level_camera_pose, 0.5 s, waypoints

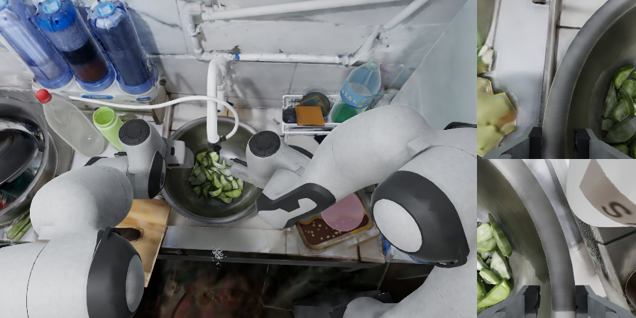R 79 972 308, 8 100 -4, 91 -9 -41, 29. L -227 968 374, 0 100 10, 100 0 0, 25. Camera 1009, 0 93 38, 100 0 0
R520743327508600496591491459029 L443742344500600510600500500025

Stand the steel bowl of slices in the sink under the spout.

R520743327508600497591491459024 L443742344500599510600500500020
